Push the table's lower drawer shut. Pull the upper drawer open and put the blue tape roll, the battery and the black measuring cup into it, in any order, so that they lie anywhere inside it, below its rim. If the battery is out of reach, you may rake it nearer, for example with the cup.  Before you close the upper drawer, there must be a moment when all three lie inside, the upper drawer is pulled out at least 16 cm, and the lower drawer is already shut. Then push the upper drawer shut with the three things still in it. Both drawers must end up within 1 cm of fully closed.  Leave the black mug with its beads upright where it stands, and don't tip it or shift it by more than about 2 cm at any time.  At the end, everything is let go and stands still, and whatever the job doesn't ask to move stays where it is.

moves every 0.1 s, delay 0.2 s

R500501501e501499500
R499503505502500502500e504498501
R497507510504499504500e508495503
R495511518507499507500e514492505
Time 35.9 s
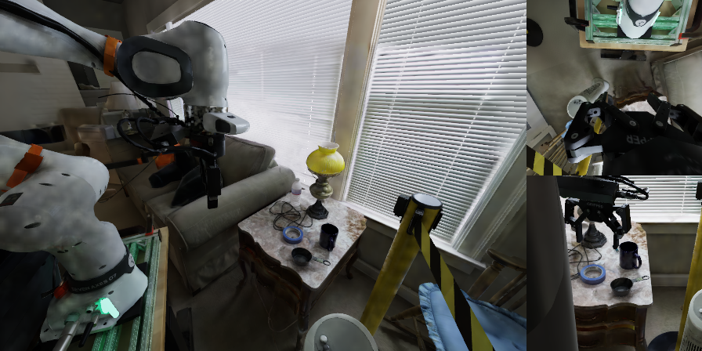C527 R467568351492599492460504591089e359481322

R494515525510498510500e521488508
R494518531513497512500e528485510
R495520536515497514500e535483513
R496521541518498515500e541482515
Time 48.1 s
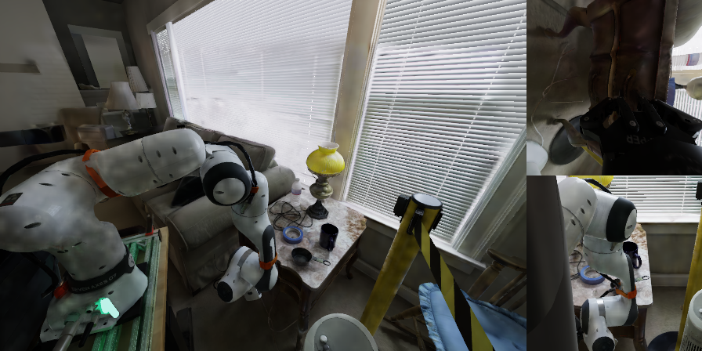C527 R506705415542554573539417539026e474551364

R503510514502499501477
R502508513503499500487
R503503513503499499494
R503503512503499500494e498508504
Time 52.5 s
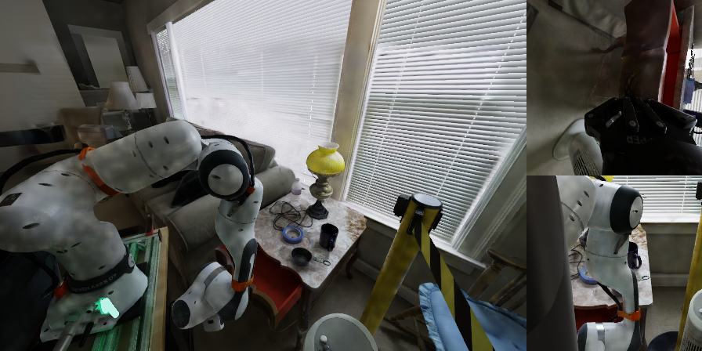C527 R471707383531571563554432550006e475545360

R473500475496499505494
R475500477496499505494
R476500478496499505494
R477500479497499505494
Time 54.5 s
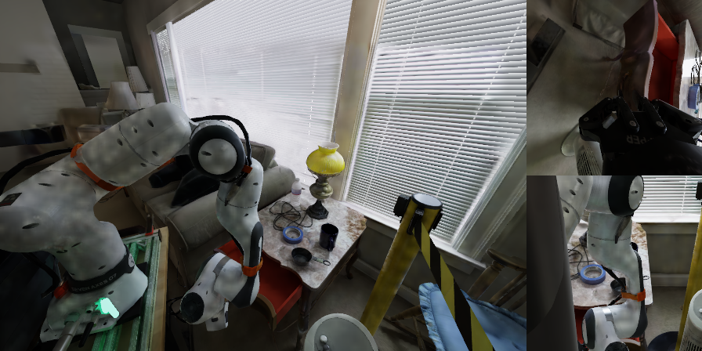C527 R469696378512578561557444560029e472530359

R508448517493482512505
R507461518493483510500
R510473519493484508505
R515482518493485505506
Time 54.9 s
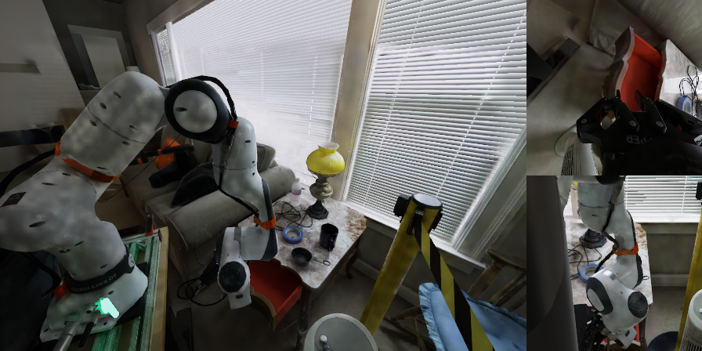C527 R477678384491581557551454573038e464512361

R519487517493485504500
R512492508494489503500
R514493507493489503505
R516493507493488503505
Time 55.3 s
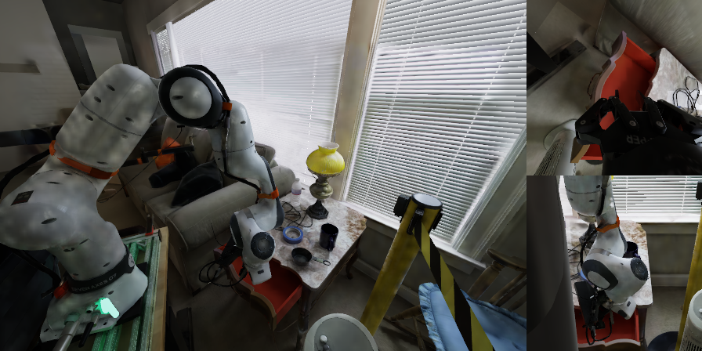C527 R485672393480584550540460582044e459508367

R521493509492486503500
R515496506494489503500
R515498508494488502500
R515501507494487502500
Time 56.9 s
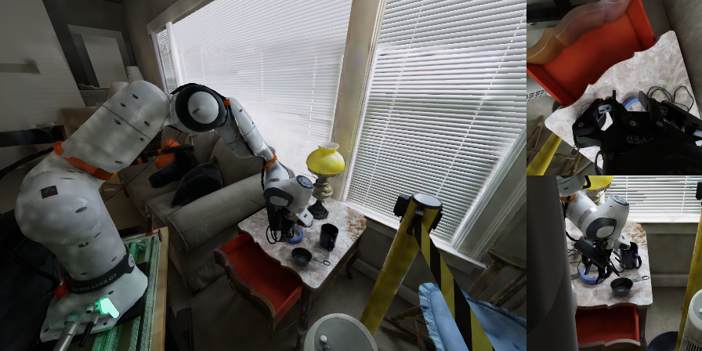C527 R522665422481596520485477596055e454519385

R529513498490484494500
R526513494491485495500
R526513494491485495500
R524514492491486495500
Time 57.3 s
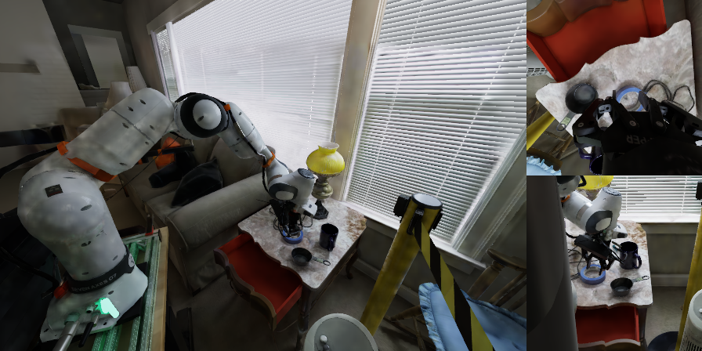C527 R531665428488598514470483594055e453524389

R523514490491486496500
R516513486492489498500
R514513484492490498500
R511513482492491499500
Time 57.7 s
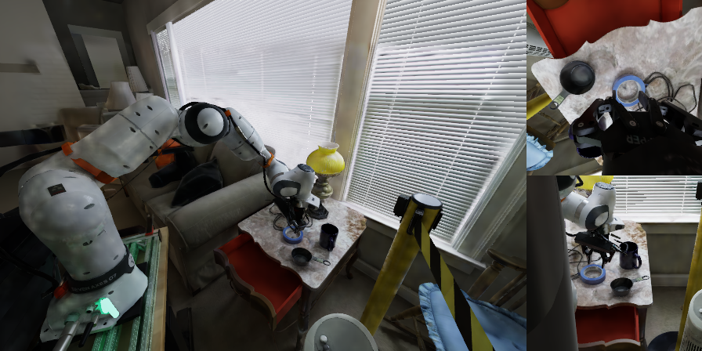C527 R539665434495599509459489590055e453530392

R510512481492491499500
R509511480492492500500
R507511479493493500500
R506511478493493500500
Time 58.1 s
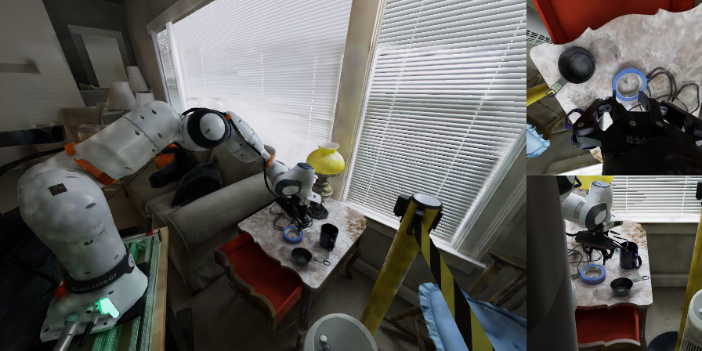C527 R543666436499600507453493588055e453534393

R506511478493493501500
R505511477493493501500
R504511477493494501500
R503511476493495502500
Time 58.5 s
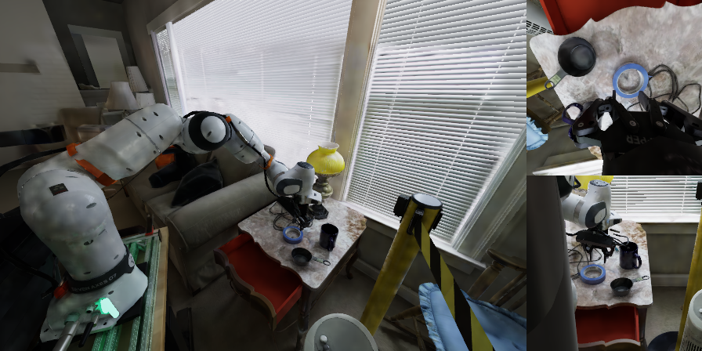C527 R545666438501600506449495586055e453536394

R501511475493496502500
R499510474493496502500
R498510473493497503500
R498510473494497503500
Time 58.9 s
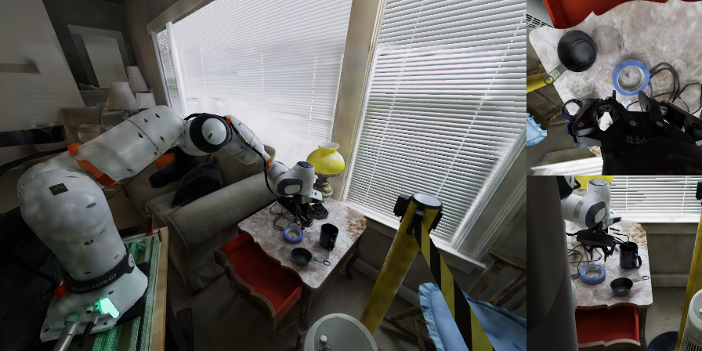C527 R547666439503600505447497585055e453537394

R498510472494497503500
R497509476495498503500
R497506483497498503500
R497502491
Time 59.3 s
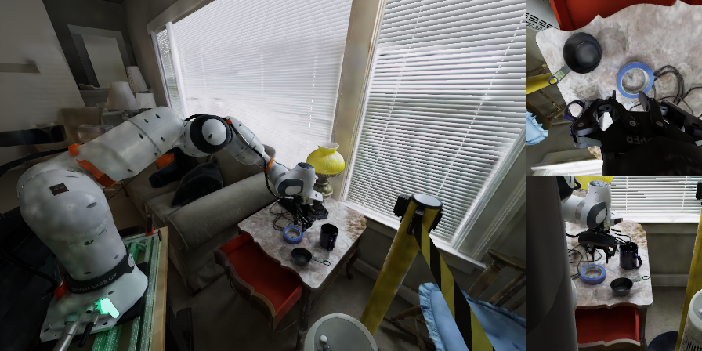C527 R547667435502600502446499584055e453538394

R497499497
R498497500
R498497501
R498497502
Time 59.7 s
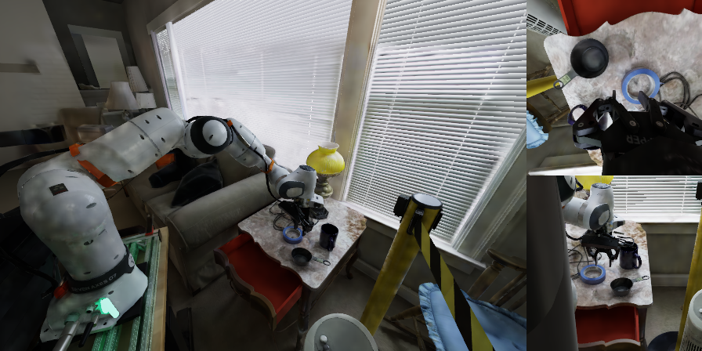C527 R547669432500600499445501583055e454539394

R498497502
R498497502
R498497502
R498498501
R498499501
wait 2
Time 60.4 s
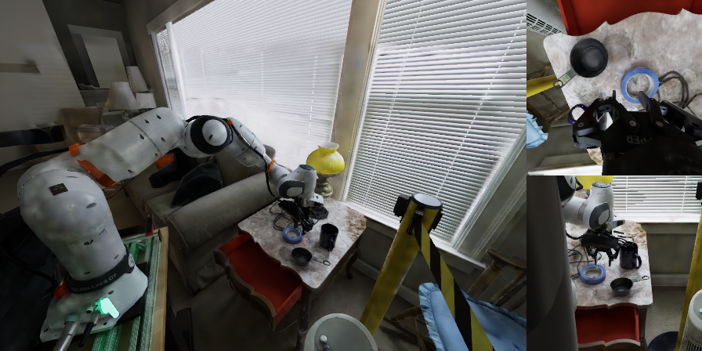C527 R547668432500600500445500583055e454539394

hold
hold
hold
hold
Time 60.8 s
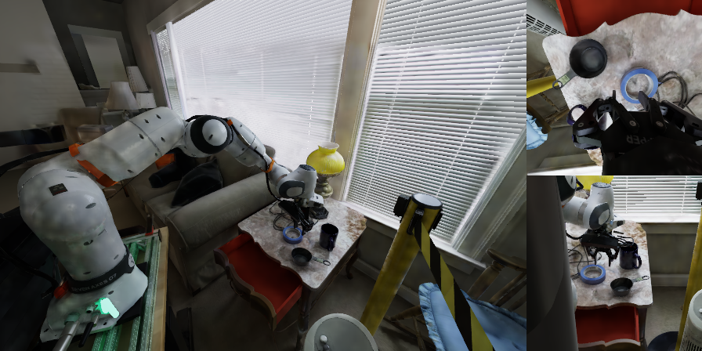C527 R546668432500600500445499583055e454538393

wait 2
R501509499
R500518499
R501526499
R503532499
R505532500
R509530503500500497500
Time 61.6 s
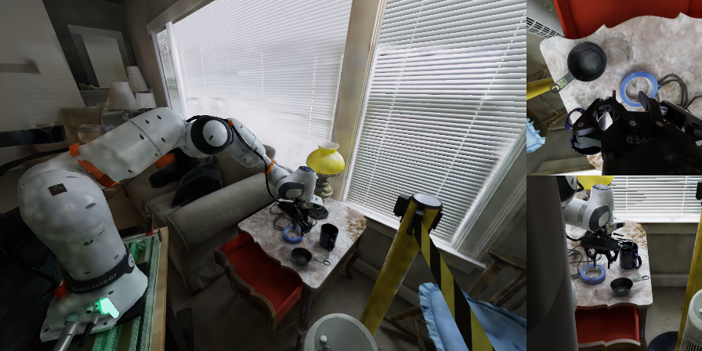C527 R544671431498600500445499583055e454539393

R511526505501500496500
R512523506501501496500
R512521507501501496500
R512519507501501497500
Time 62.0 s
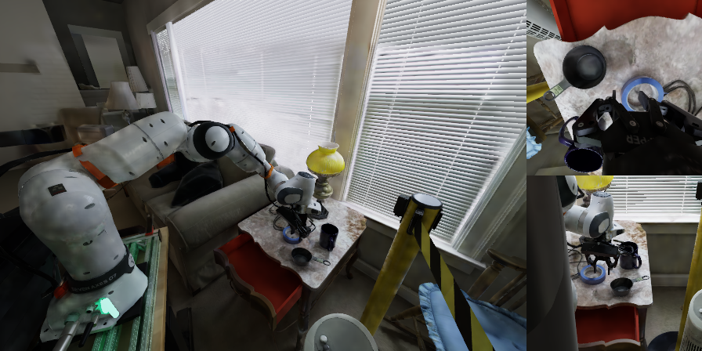C527 R543677430497600499444499583055e455543394

R512518507502501497500
R512518507502502497500
R512517507502502497500
R511517507502502497500
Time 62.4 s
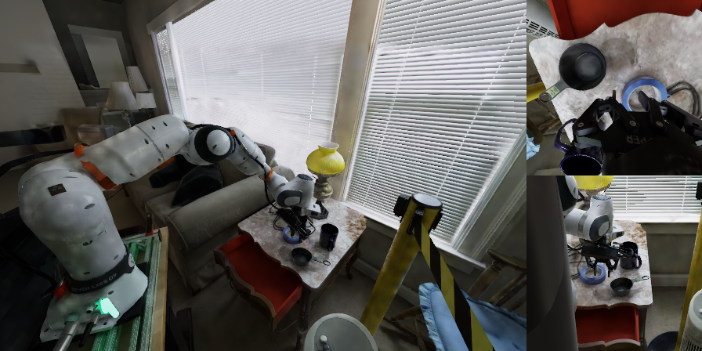C527 R543680430497600498444500583055e455545394

R511515507502502497500
R510513507502502497500
R510511508502502497500
R510510508502502497500
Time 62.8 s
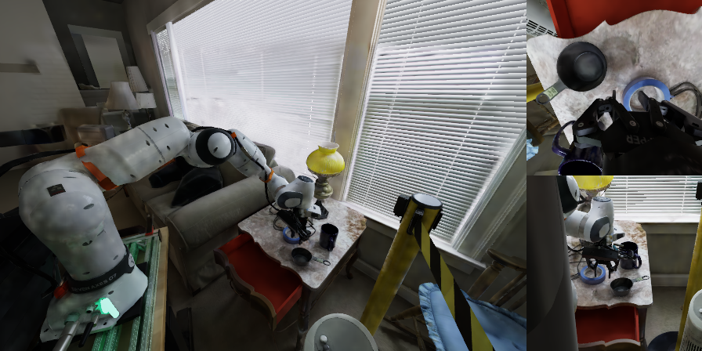C527 R543681430497600498444500583055e456547393

R510510508502502497500
R510511507502502497500
R509510506501502497500
R507507504
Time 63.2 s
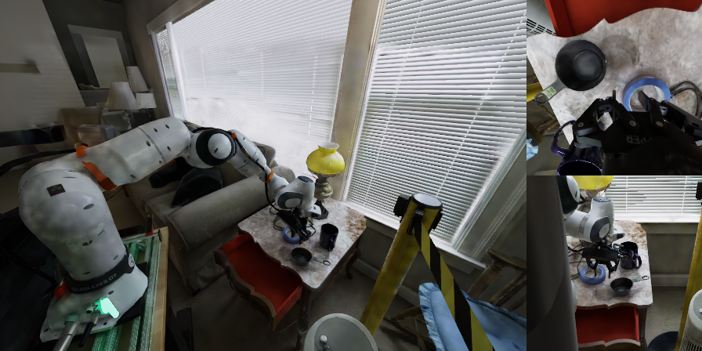C527 R544682430497600499444499583055e456548393

R505503503
R504499501
R502497500
R500497499
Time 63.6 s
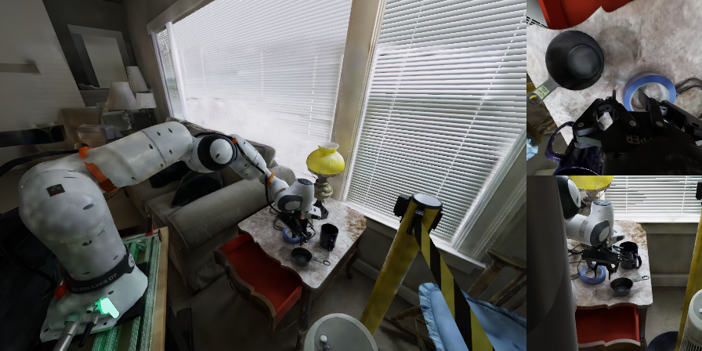C527 R546685432499600500445499584055e456551393

R498498499
R497499499
R497499499
R497499499
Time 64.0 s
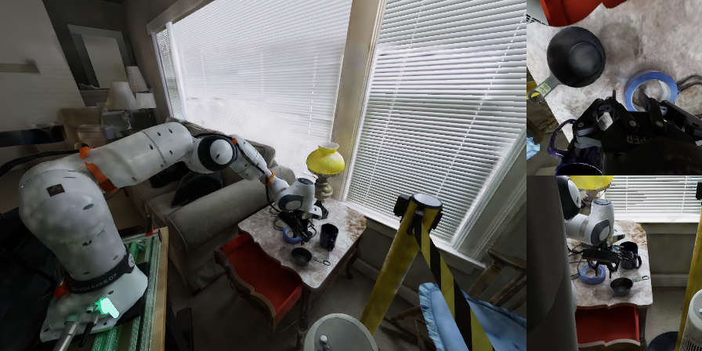C527 R547684432500600500445500584055e456552393

R497499499
R497499498
R497500498
R497500498
R497500498
R497499498
R498499499
R498498500
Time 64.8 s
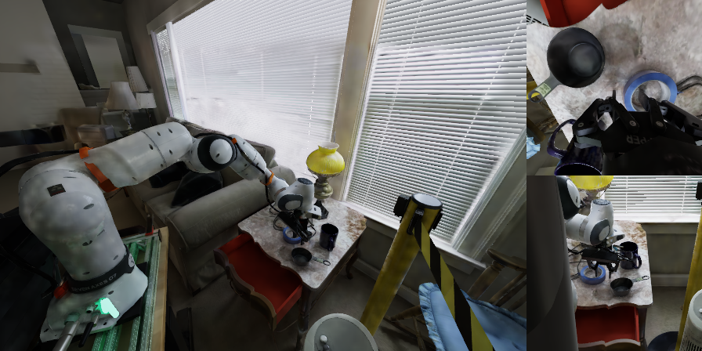C527 R546684432500600500445500584055e456552393

R499498500
R499498500500500500460
R499498500500500500460
R499498500500500500460
